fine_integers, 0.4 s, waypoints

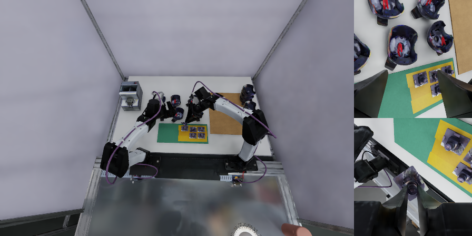R 237 35 152, -8 67 -74, 12 -73 -67, 15. L 299 149 149, 72 -44 -53, -16 -85 49, 76. Camera -182 57 966, 47 5 -88, 4 -100 -3
23683,3516,15189,-23982,-1758,414,1466,29887,14941,14853,23558,828,10936,7625

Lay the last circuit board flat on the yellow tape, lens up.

21643,4431,11689,-25451,-8769,-3647,0,33630,21104,10853,27492,7361,7145,8240
